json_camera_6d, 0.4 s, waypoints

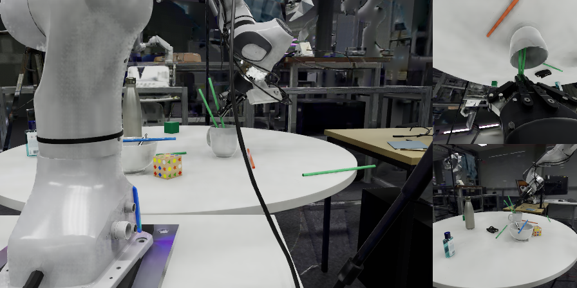R 18 -105 1173, -48 63 61, -71 13 -69, 8. Camera 262, 0 -98 -19
{"arm": {"position": [0.018, -0.105, 1.173], "rotation": [0.519, 0.764, -0.383, -0.708, 0.133, -0.694], "gripper": 0.008}}

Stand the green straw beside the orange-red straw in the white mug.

{"arm": {"position": [0.017, -0.104, 1.171], "rotation": [0.520, 0.763, -0.385, -0.708, 0.132, -0.694], "gripper": 0.008}}
